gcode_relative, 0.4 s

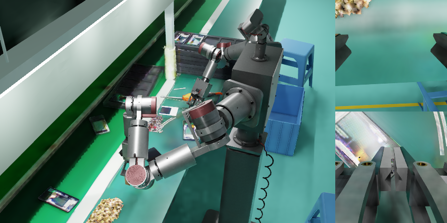R 281 -124 47, 24 50 -83, 90 -43 0, 4. L 314 470 119, 0 1 -100, 0 -100 -1, 82. Camera -254 1518 1251, 31 -77 -56, -93 -37 0

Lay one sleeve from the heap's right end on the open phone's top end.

T1 G91 G1 X-5.9 Y-0.6 Z-5.3 A0.1 B-0.1 C0.0 S0.6
